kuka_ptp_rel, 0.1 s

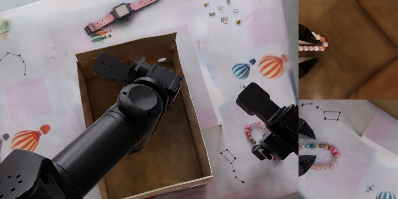R joints -38 -58 82 -106 -90 48 -36, 253 -243 33, 8 3 -100, 49 -87 1, 30. L joints -45 3 -81 -56 135 -13 69, 413 -10 16, 5 5 -100, 70 -71 0, 24. Camera 156 61 966, 28 -9 -96, -29 -96 0

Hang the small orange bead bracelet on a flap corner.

R: GRIP(29.0)
L: PTP_REL {A1 -0.01, A2 -0.06, A3 -0.02, A4 0.07, A5 -0.02, A6 0.00, A7 0.08}
L: GRIP(3.7)
